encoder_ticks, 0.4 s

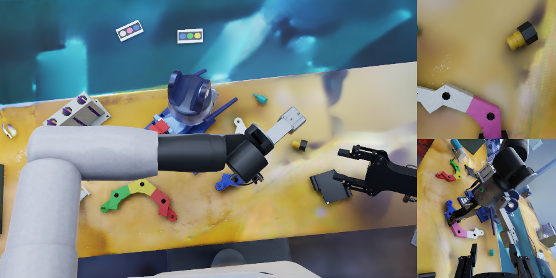R joints 52 113 -101 -116 -3 -57 -4, 235 -247 218, 40 86 -32, 71 -7 70, 48. L joints -70 5 105 -92 -137 48 63, 275 -74 21, 2 -3 -100, -80 -60 0, 27. Camera 151 -13 854, 25 3 -97, -9 -99 -6
2643,3335,904,730,2008,1404,2000,48,1254,2105,3247,1000,491,2589,2766,27

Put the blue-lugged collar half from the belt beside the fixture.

2643,3335,904,730,2008,1404,2000,49,1254,2107,3247,1000,490,2585,2765,40
